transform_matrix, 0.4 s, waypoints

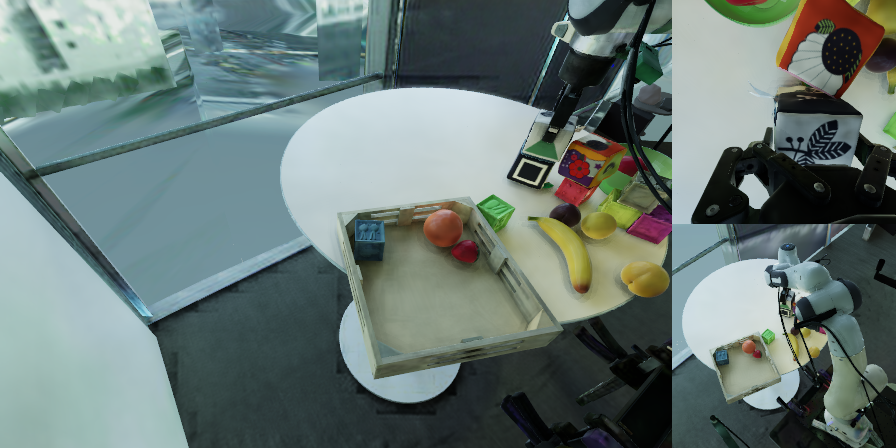R 604 -287 129, 0 0 -100, -42 91 1, 87. Camera 315 453 503, 59 -37 -72, -53 -85 0
matrix: -0.909 -0.416 -0.003 0.604 -0.416 0.909 0.005 -0.287 0.001 0.005 -1.000 0.129; gripper: 0.087

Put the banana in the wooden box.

matrix: -0.945 -0.328 -0.003 0.581 -0.328 0.945 0.001 -0.272 0.002 0.002 -1.000 0.198; gripper: 0.088
